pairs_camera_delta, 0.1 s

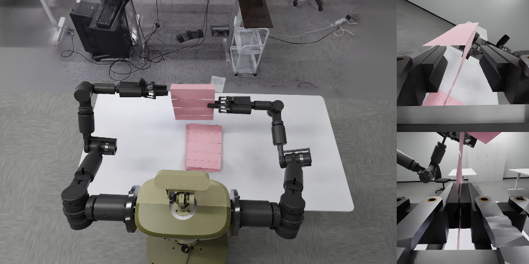R 60 -139 1184, -100 -2 1, 2 -88 48, 1. L -157 -195 1099, 97 -2 25, 21 61 -76, 38. Camera 1379, 2 -46 -89

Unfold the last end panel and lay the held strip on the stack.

R: position x=+2 y=-5 z=-4 rotation rx=+0.3 ry=-0.2 rz=+0.2 grip=-1 | L: position x=+2 y=+6 z=+7 rotation rx=+3.9 ry=+5.5 rz=+1.0 grip=+2
